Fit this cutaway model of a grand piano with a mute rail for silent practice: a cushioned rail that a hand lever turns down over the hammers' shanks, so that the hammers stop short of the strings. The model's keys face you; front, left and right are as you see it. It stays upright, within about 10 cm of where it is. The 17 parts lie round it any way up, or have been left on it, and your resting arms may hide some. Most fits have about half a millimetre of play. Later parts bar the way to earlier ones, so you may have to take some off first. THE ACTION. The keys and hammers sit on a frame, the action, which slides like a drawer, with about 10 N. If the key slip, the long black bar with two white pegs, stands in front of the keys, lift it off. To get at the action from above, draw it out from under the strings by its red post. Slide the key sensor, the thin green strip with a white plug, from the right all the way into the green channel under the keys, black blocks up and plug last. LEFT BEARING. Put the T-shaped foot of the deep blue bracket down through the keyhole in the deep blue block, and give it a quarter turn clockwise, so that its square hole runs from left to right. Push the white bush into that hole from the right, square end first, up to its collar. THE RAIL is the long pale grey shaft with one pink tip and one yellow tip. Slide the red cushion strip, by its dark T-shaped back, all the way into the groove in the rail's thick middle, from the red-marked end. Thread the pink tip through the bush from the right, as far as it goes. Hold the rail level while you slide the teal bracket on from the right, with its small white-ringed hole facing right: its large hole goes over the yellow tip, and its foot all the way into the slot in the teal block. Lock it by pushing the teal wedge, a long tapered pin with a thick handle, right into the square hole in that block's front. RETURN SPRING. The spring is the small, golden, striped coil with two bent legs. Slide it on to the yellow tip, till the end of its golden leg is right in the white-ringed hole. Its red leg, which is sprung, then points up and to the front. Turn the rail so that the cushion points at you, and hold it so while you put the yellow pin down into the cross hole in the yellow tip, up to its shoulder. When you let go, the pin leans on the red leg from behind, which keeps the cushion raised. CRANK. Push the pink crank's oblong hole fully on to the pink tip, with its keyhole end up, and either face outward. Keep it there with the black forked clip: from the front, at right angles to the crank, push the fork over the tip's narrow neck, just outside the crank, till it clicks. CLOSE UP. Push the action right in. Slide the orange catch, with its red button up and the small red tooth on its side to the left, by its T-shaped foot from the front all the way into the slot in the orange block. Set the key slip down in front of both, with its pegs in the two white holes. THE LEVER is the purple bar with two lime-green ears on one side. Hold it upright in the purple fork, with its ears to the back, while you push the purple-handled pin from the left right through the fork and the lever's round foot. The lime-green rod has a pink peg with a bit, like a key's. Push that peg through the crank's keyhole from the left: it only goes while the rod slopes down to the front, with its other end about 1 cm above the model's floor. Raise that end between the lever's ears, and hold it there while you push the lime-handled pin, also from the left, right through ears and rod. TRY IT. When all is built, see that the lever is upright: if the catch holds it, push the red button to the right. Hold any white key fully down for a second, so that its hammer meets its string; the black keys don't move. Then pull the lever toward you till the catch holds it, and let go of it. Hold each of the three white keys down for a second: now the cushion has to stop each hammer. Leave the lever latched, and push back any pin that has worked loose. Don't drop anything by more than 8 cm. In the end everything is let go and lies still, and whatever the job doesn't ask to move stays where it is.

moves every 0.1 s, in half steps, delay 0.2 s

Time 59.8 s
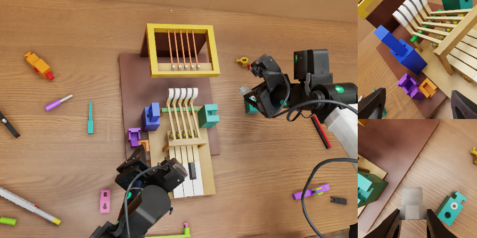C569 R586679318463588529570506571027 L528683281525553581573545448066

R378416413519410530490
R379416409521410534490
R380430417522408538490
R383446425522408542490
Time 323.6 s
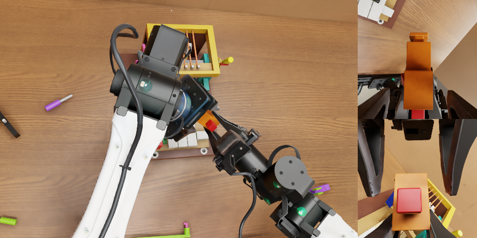C569 R552651296438518577557444560027 L548645294570571504556442559058

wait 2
L475476507
L450452513502500500500
L419464544514496505500
L398490568525492513500
L390530573522492522500
L386554569519492530500
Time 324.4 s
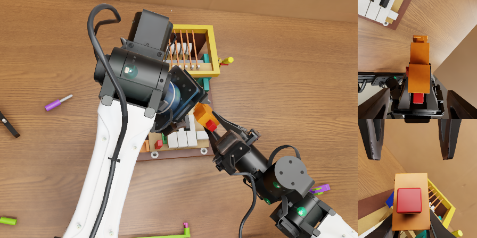C569 R552651296438518577557444560026 L538640298568573508556442559058

L383562566519492534500
L379562564521492534500
R480524498477506506490 L375572557514492536500
R460550498452512513490 L372582551508492537500
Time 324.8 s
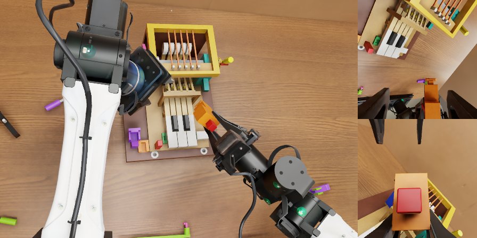C569 R552651296438518577557444560026 L524647308559579518560443556058

R444570494436522519490 L369584543504492539500
R443574490429532525490 L366584536504492539500
R445574484429546525490 L360580528502492540500
R450574481431556525490 L359580520500490540500
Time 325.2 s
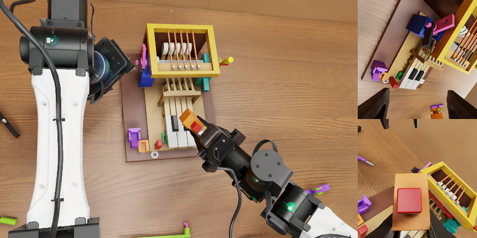C569 R545661294441537572559460570026 L505657318544586527566449555058

R453576471437566524490 L356580511496492540500
R460578464444576520490 L355580503494492540500
R463578452456586518490 L354580495492492539500
R465576446466592515490 L355578485490492539500
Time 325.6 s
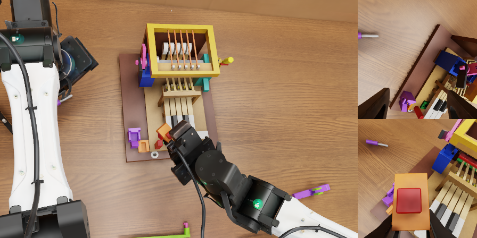C569 R535676288455562564575488565026 L484668323527591532571459557058

R471572453484592514490 L356576475488492537500
R476568463500590516490 L354576469486492537500
R488552497510570515490 L355576461484492537500
R500538524514548516490 L360578455480492536500
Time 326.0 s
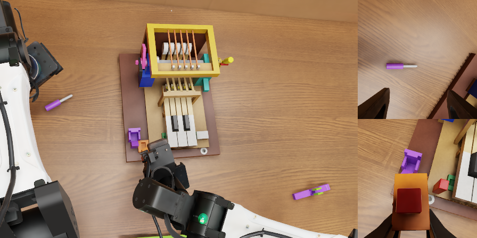C569 R527693275484577562595496530026 L460680323507595531574474562058

R508520537515528512490 L367580448478494534500
R510516537514518505490 L373584447479494532500
R519514526510512497490 L404582456482496522500
R523516514507508493490 L433580467484496516500
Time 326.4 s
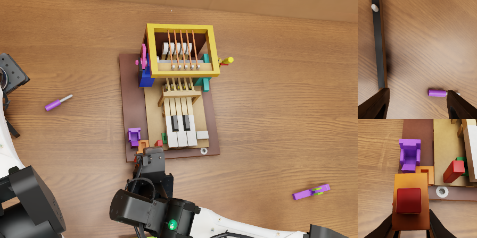C569 R524698277487574566599505514026 L440691319491596527575489565058

R519510510507506493490 L462568478487498509500
R519510508507506493490 L476556483489498505500
R519510510507506493490 L480538482492496503500
R519510510507506493490 L482524482494496503500
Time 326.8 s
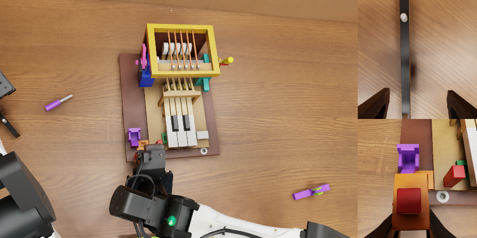C569 R524698278488574566599505513026 L434700317486596523575496565058

R517510508507506495490 L484516480494496503500
R516508504505504494490 L484514480494496503500
R512508501 L484514480494496503500
R510508499 L486514480494494501500
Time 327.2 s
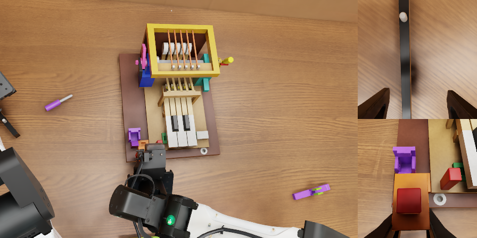C569 R525698279490572568599503511026 L433702318485596523576496565058

R506508497 L488512485496496502500
R504504498 L493508491
L498506496
hold
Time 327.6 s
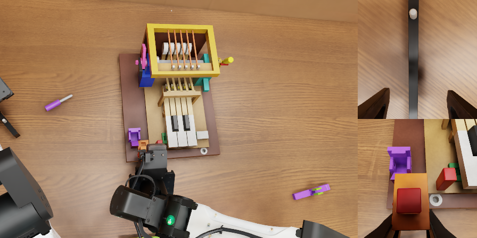C569 R526699280492572569599501510026 L431703315484597520575498566058

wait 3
R502502504
R503502510
R503502512500500500490
R499502514
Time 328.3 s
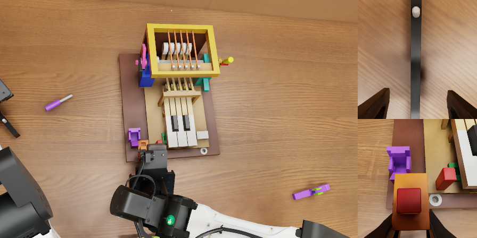C569 R527699280492572569600501510026 L431704315484597520575499566058

R496502516500500502490
R497502514
R495500510
R492498503
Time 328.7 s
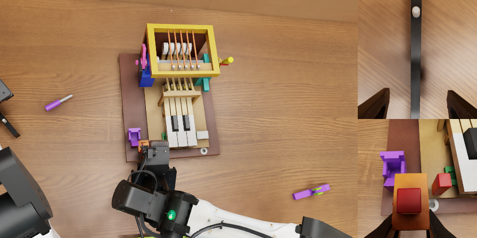C569 R528700282493572570600502508026 L431704315484597520575499566058

R490498501
R490498501
R490500501
R492498501
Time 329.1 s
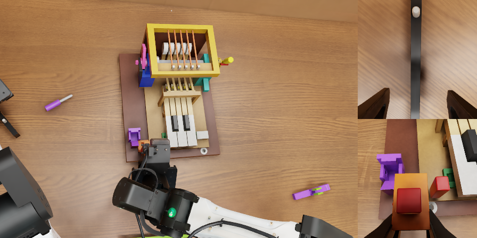C569 R528700283494571570600501508026 L431704315484597520575499566058

R494498499
R494498499
R494496499
R494496501
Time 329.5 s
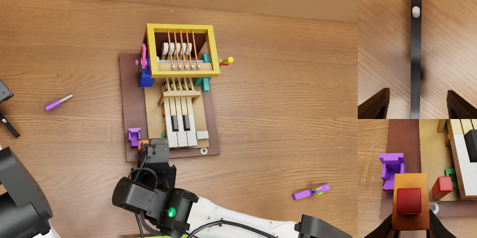C569 R527700283493572569600501509026 L431704315484597520575499566058

R496496502
R496496500
R496496500
R496496502
R496496502
R496498500
R494496495
R495496489500498502490
R495496489
R499496492
R499496494
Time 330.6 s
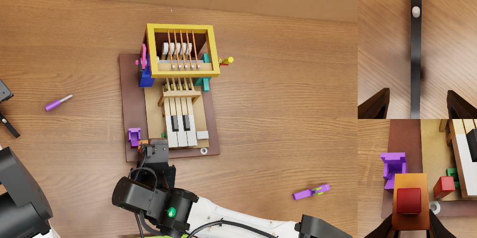C569 R527700283492572569600502509026 L431704315484597520575499566058

R499496494
R501496494
R499496494
R501496494
R501496494
R501498494
R501498494
R502498498
R504498500
R504498500
R504498500
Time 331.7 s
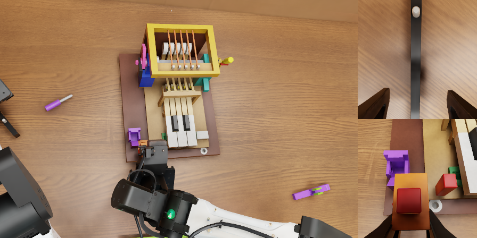C569 R526700282492572569599502510026 L431704315484597520575499566058

R504498500
R504498500
R504498500
R504498500
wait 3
R501500506
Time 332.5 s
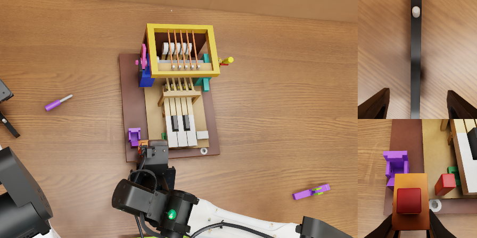C569 R527700282492572569600502510026 L431704315484597520575499566058

R501498510
R501498508
R499498506
R499498506
R499498506
R499498506
R499498506
R500498504
R500498504
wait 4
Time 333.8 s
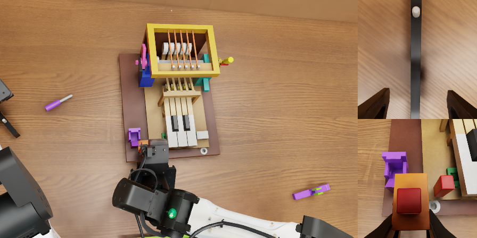C569 R527700282492572569600502510026 L431704315484597520575499566058

hold
R498500504
R497500508
R497500512
R497500512
R493500511
R493500513
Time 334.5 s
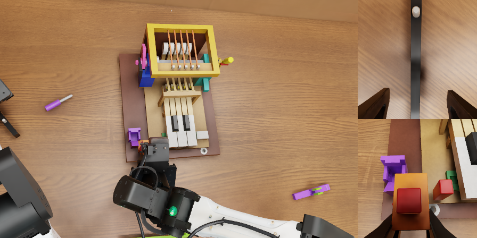C569 R527700284492572569600502510026 L431704315484597520575499566058

R493500513
R493498511
R493498511
R493498511
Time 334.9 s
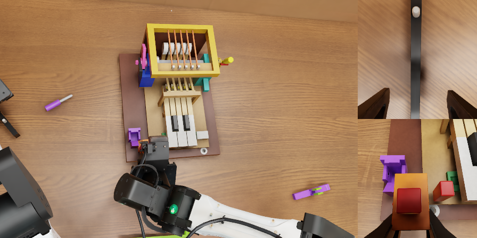C569 R527700284491573568599502511026 L431704315484597520575499566058

R493498511
R493498511
R493498511
R493498511
R493496511
R493498509
R493498511
R493498511
R499500506
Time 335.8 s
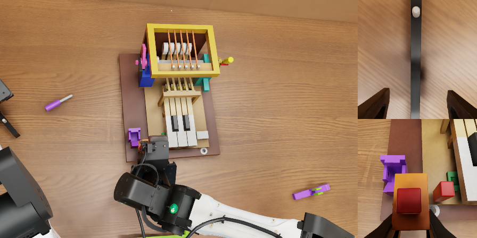C569 R527700285491573568599503511026 L431704315484597520575499566058

hold
R498498496
R498498496
hold
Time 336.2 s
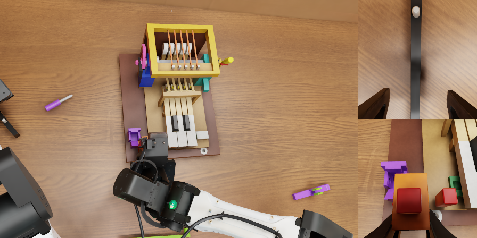C569 R526700286491573568599503510026 L431704315484597520575499566058

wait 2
R501498508
R500498518
R498498524
R495498528
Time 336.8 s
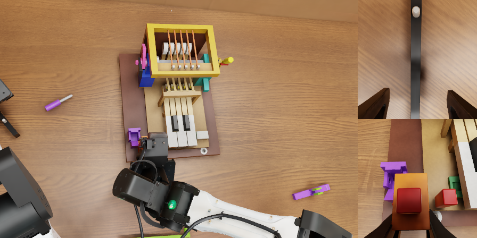C569 R526700286492572569600502510026 L431704315484597520575499566058

R497496532
R499494532500500502490
R499492526
R498492518
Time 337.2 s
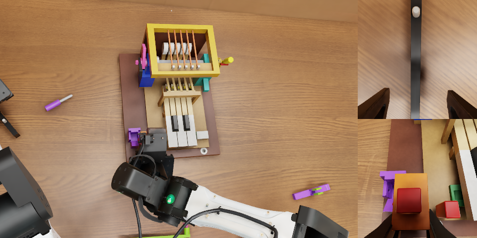C569 R526700290492572569600502509026 L431704315484597520575499566058

R498492518
R498492518502502504490
R500492520
R499494514
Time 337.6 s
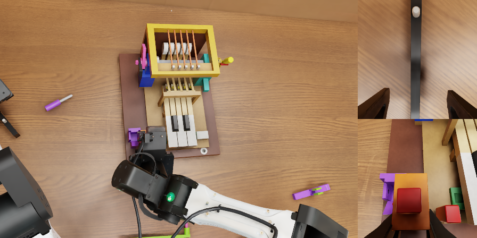C569 R526700290492572569599501510026 L431704315484597520575499566058

R497496508500502504490
R498498502
R496498496498500504490
R496500496
R496498496
R496500496
R496500496
R496498496
R496500496
R496498496
R496498496
R496500496
R496500496
R496500496
R496500496
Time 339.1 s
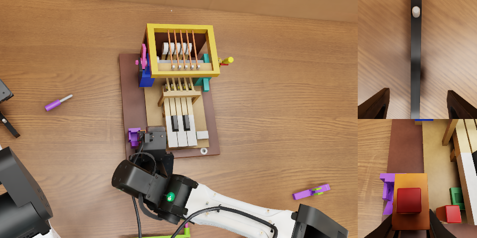C569 R526700290492572569599501510026 L431704315484597520575499566058

R498500496
R498500496
R498500496 L496510502500500500488
R498500496 L494520503500500500488
R498500496 L491532505498500500494
L492542501
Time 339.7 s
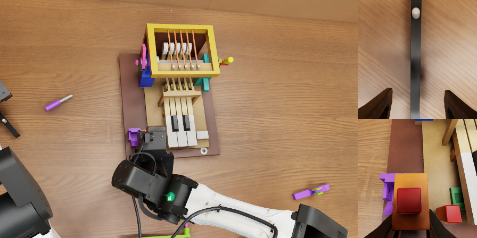C569 R526700290492572569599501510026 L431704316483596521575499566050

L492544499
L490540501
L490538499498500502500
L490542499
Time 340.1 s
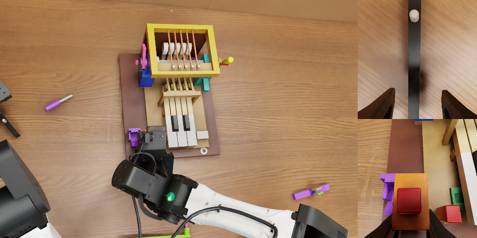C569 R526700290492572569599501510026 L430709317483596521575499567047

L494532495
L495522493
L495512493
L495508493
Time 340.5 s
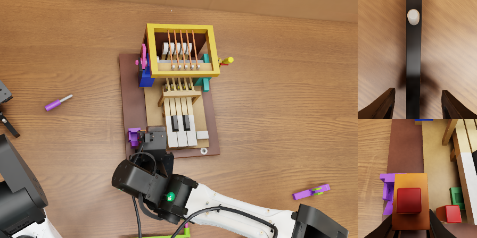C569 R526700290492572569599502510026 L429714318483596521574499567047

L495508493
L495508493
L495508493
L496508496
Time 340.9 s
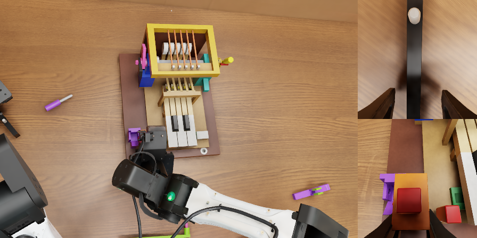C569 R526700290492572569599502510026 L429714318483596521574499567047

L498504498
hold
hold
hold
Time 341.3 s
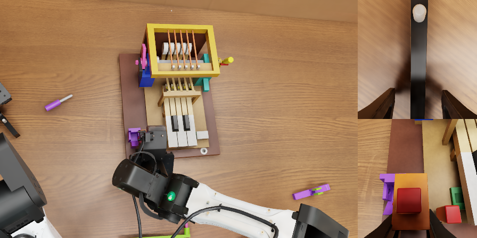C569 R526700290492572568599502510026 L428715317483597520575500567047

L500500500500500500460
L500500500500500500460
L502500500500500500477
L502500500500500500488
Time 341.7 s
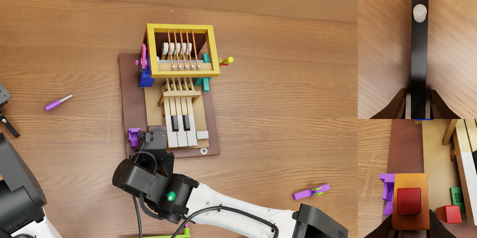C569 R526700290492572569599502510026 L428715317483597520575500567018

L500500500500500500488
L500500500500500500488
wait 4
R500500500500500500514 L511454509506500499490
R500500500500500500513 L520410518510498497490
R500500500500500500511 L564398519514498485490
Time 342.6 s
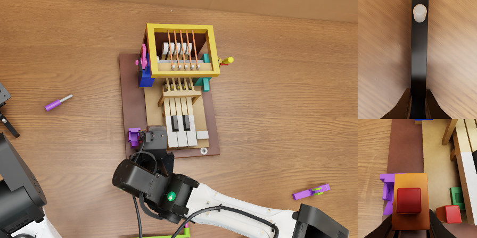C569 R526700290491572568599502510027 L428715317483597520575500567013

R510512499499500492500 L600394524520496478490
R505476492501498492500 L631398532525494470490
R500434484500498496500 L649412520520492462490
R510396479499478506500 L650426506515488457490
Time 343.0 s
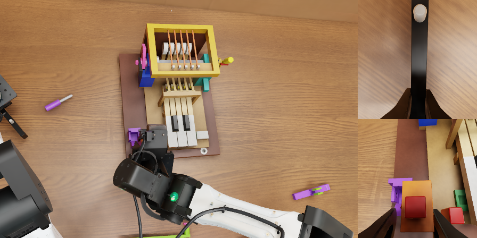C569 R525698290489572568599505510038 L437707315490598518574495567013

R521374476496460516500 L649430499511486455490
R547378469501436514500 L650424491509486455490
R560400464505422509500 L650418487509486455490
R561422452518412502500 L647414477507486454490
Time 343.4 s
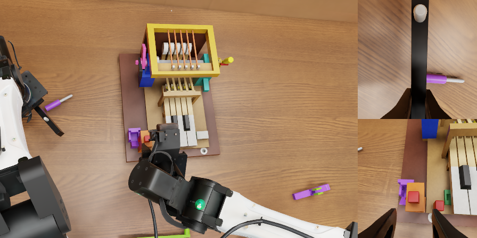C569 R530676286473570566596515523038 L462699314510598519569479570013

R552428441530408501500 L646414469505486452490
R545438430542408498500 L643416461501486452490
R542444426553412497500 L644416453497486451490
R538456422561418496500 L641418444493486451490
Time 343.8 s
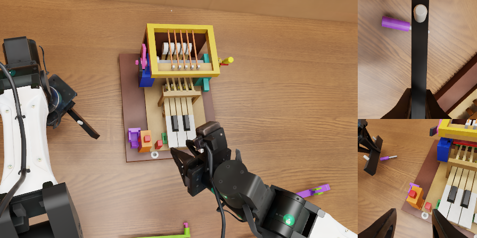C569 R541660281445558561581519555038 L480691309526595519561469573013

R537464419567424497500 L637416438489486451490
R526476420573430496500 L632416431485486452490
R518484421577436494500 L628418425481486452490
R485508448561450490500 L625418417479486452490
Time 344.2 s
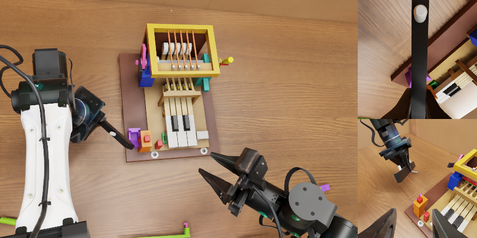C569 R551645269420530551553496585038 L502682298546588513549463579013

R456524475543464488500 L620418410475486451490
R446540496522478486500 L603424414475488455490
R451554505506488483500 L591430421474490459490
R468546503501492486500 L562446448483492470490
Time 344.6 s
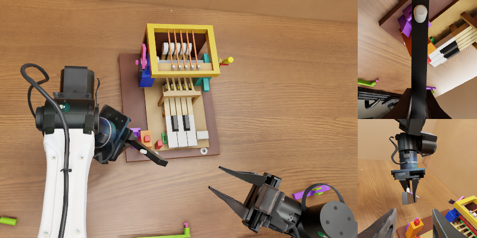C569 R549640263411513543538472588038 L517674286560580506540464585013

R482534502501496490500 L539460472490494479490
R490528501501496492500 L524470486495496485490
R492528499499498492500 L519474488497498488490
R492530499499498490500 L517474488499498490490
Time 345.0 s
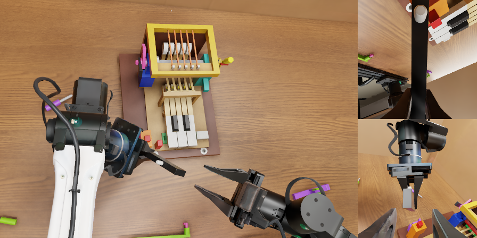C569 R545643264410516540534470589038 L525669279568574502533468589013

R492530499499498490500 L517476488499500490490
R496526502499498492500 L513480489501500492490
R498520502 L509486495
R498512500 L504492496
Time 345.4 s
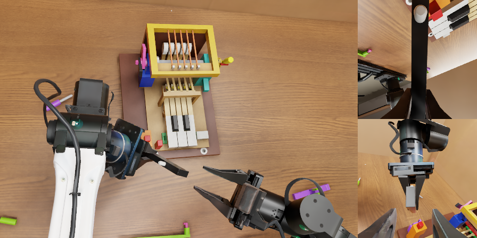C569 R544645264410517539533469589038 L526667278570571501531467589013

R500504500
hold
hold
hold
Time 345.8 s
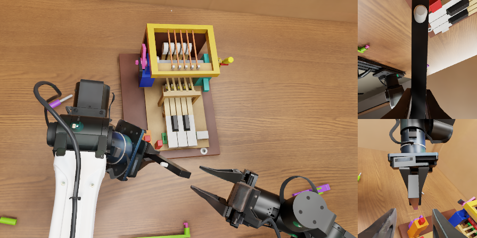C569 R544647264410520539532469589038 L527666278571570502531467589013

R498500504500500502513
R493502509498500502513
R485504512498500502507
R477502512
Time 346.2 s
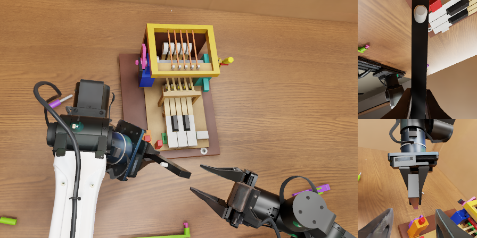C569 R544647264410519539532469589048 L527666278571570502531467589013

R475500511
R477496510
R479486508
R481482508501500506500
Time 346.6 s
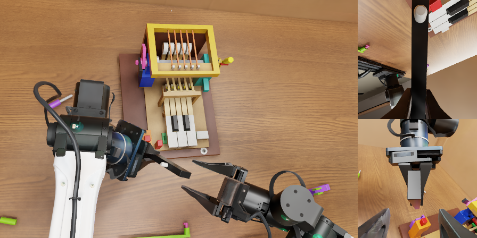C569 R540651266410522538531470590051 L527666278571570502531467589013

R481480510501502506500
R479478510503502506500
R481474510503502506500
R487470509503502508500
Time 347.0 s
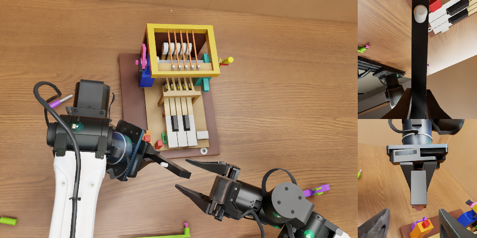C569 R537653267410523537529470591051 L527666278571570502531467589013

R491464507503502508500
R493462507503502508500
R493464507503502508500
R493464507503502508500
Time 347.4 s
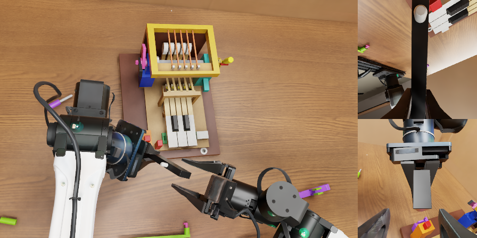C569 R537654267410523537529470591051 L527666278571570502531467589013

R495470506503502508500
R498480504
R498490502
R498496500
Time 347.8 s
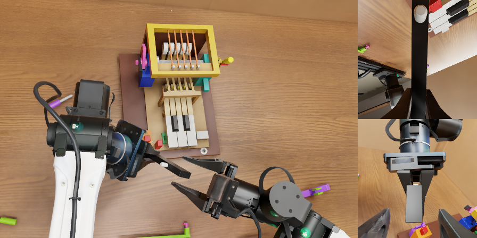C569 R536650268409519538531469590051 L527666278571570502531467589013

hold
hold
hold
hold
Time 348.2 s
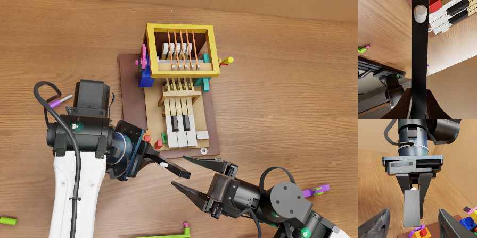C569 R536649268409519538531469590051 L527666278571570502531467589013

R500500500500500498460
R500500500500500498460
R500500500500500498469
R502502500500500498487
R502502500500500498488
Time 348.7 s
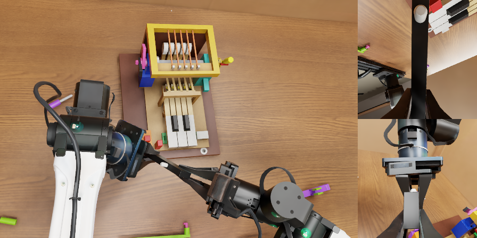C569 R536649268409518538531469590013 L527666278571571502531467589013

R502502500500500500488
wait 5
L500500502500500500533
L500500500500500500533
L500500502500500500522
